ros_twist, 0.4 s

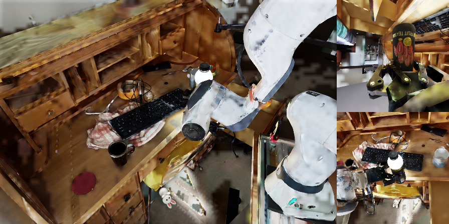R 378 -249 199, 8 -95 -30, 99 10 -4, 67. Camera 297 453 750, 22 -68 -70, -95 -32 0

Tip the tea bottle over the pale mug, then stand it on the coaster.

twist: {linear: {x: 0.055, y: 0.107, z: 0.004}, angular: {x: -0.01, y: -0.03, z: 0.15}}
gripper: {position: 0.027}
